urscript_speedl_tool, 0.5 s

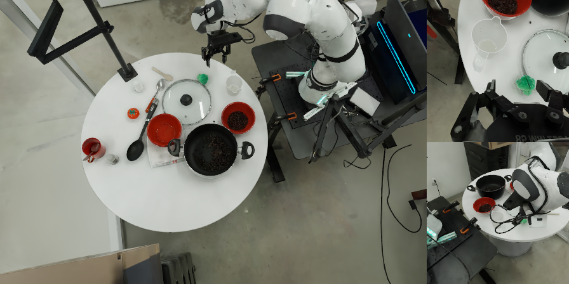R 9 1312 760, 2 87 -49, -90 -19 -38, 78. Camera 1430, 0 96 27, 100 0 0

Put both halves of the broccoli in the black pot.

speedl(in_tool([-0.027, 0.045, 0.029, 0.03, -0.18, -0.23]), a=5)
rq_move(14)
